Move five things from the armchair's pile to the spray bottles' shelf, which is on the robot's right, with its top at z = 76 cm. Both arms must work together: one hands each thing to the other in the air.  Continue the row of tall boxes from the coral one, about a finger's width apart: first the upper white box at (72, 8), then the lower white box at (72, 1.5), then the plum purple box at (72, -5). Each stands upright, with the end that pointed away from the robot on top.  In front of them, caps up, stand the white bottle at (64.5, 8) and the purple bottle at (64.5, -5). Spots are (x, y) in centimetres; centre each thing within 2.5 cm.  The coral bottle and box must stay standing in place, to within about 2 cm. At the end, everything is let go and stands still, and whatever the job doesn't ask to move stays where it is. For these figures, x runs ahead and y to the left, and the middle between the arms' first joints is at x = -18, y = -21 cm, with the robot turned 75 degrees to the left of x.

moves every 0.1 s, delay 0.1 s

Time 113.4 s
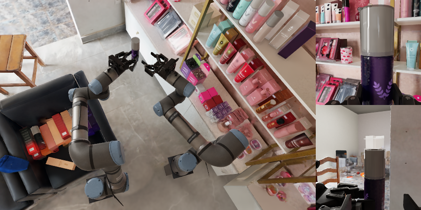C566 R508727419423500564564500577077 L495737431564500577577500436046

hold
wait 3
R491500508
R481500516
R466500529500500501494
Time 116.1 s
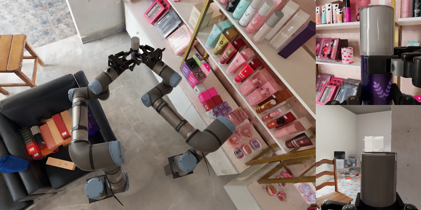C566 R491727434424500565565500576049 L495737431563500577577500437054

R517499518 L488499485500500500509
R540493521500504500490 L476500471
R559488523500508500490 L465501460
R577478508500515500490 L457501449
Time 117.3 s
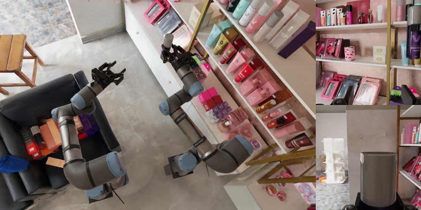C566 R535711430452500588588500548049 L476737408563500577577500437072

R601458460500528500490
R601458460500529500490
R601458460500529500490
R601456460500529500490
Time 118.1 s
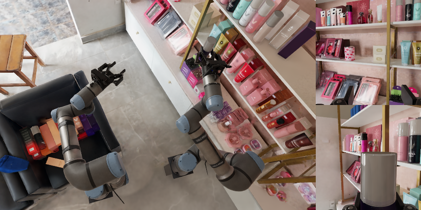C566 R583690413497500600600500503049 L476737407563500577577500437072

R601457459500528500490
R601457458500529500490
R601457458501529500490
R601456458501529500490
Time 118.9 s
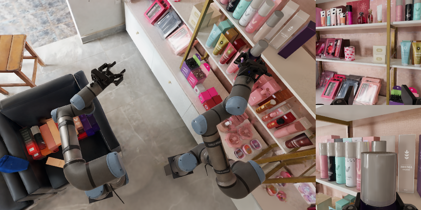C566 R635668393546500589589500454049 L476737407563500577577500437072

R575468468500521500490
R552478477500515500490
R533486485500510500490
R518492492500505500490
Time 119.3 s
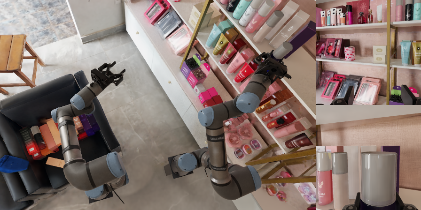C566 R652660386560500580580500440049 L476737407563500577577500437072

R509496496
R504498498
R502499499
hold
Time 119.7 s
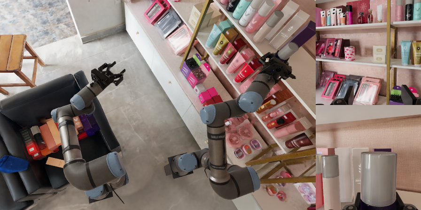C566 R656659384564500577577500436049 L476737407563500577577500437072

hold
hold
hold
R506501508
R513502515
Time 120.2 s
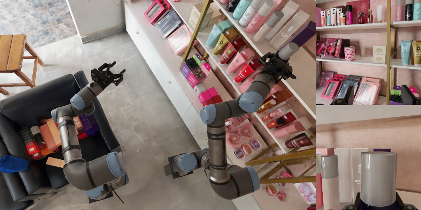C566 R657658384564500577577500436049 L476737407563500577577500437072

R525503527
R535504537
R540504543
R543505546
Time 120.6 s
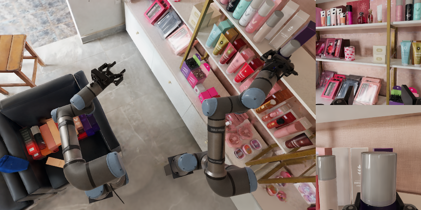C566 R660659388564500577577499436049 L476737407563500577577500437072

R538505543
R533505540
R527506534
R522507530
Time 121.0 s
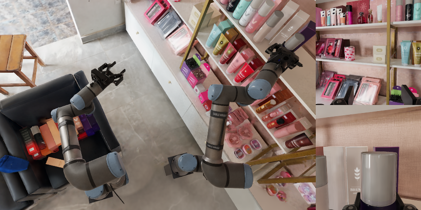C566 R670660400564500577577499436049 L476737407563500577577500437072

R516509522
R511511515
R506509509
R503507505
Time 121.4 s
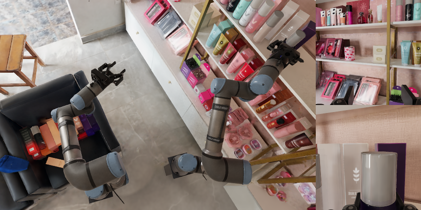C566 R674662406564500577577499436049 L476737407563500577577500437072

R501505503500500501518
R501503501500500501518
R500502501500500501518
R500502501500500500518
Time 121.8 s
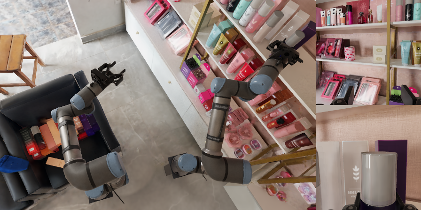C566 R675663407564500577577500436049 L476737407563500577577500437072

R500501500500500500518
R500501500500500500505
hold
hold
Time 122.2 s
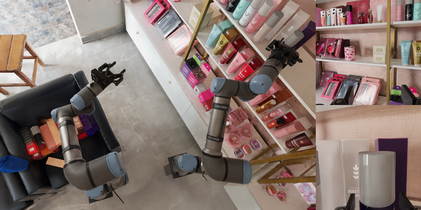C566 R675664407564500577577500436067 L476737407563500577577500437072

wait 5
R493498491
R486497483
R473496469
R463496458
R452495445499500500522
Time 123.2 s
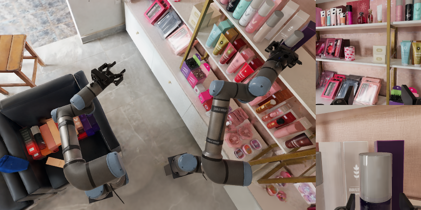C566 R672663403564500577577500436067 L476737407563500577577500437072

R445495435499500500522
R447496436499500500522
R452497441500500500522
R467499458500500500515
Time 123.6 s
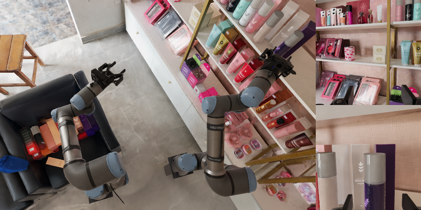C566 R659661389564500577577500436080 L476737407563500577577500437072

R480500473
R490501486
R495501493
R498501497
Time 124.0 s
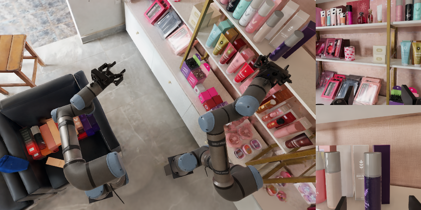C566 R653661381564500577577500436088 L476737407563500577577500437072

hold
hold
hold
hold
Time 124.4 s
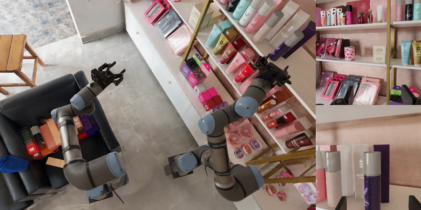C566 R653661380564500577577500436088 L476737407563500577577500437072

hold
hold
hold
hold
hold
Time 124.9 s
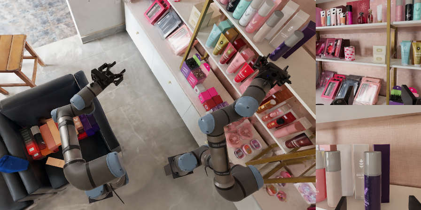C566 R653661380564500577577500436088 L476737407563500577577500437072

hold
hold
hold
hold
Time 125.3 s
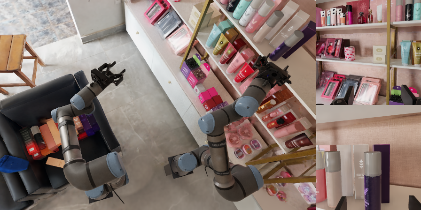C566 R653661380564500577577500436088 L476737407563500577577500437072

hold
hold
hold
hold
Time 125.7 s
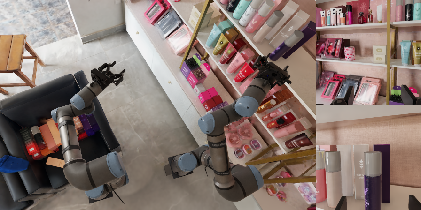C566 R653661380564500577577500436088 L476737407563500577577500437072

hold
hold
hold
hold
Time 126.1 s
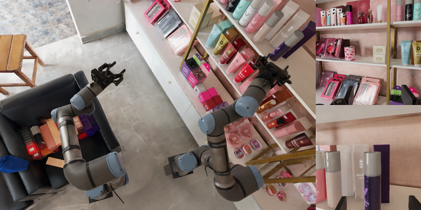C566 R653661380564500577577500436088 L476737407563500577577500437072

done
